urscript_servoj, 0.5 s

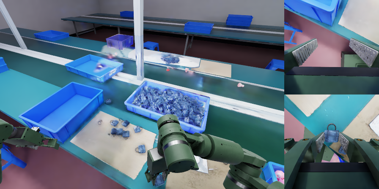R joints 154 -107 21 90 62 -117 -105, 339 -63 66, 0 0 -100, 35 -94 0, 40. L joints -110 -85 109 -140 -5 139 -24, 454 441 104, 33 2 -94, 1 -100 -1, 85. Torso joints 74. Base. Camera 109 2 679, 79 1 -61, 1 -100 0
servoj([2.6842, -1.8742, 0.3714, 1.5758, 1.0790, -2.0392, -1.8252]) # right
rq_move(135) # right
servoj([-1.9152, -1.4902, 1.9100, -2.4419, -0.0948, 2.4233, -0.4151]) # left
rq_move(0) # left
set_torso([0.074])
set_base([0.000, 0.000, 0.0000])

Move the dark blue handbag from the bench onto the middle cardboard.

servoj([2.7130, -1.7454, 0.3277, 1.6598, 1.1403, -1.9757, -1.6529]) # right
rq_move(148) # right
set_base([0.000, 0.000, -0.0001])
